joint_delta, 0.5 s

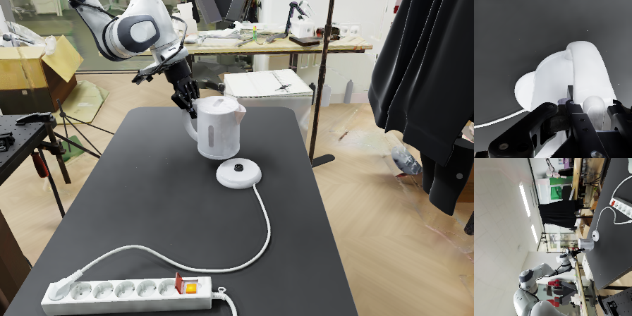R joints 38 42 -16 -111 -19 166 64, 630 245 162, 34 -12 -93, 34 94 0, 21. Camera 742 -710 624, 1 84 -55, 100 -2 0

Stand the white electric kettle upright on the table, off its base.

R577490472469487514548479
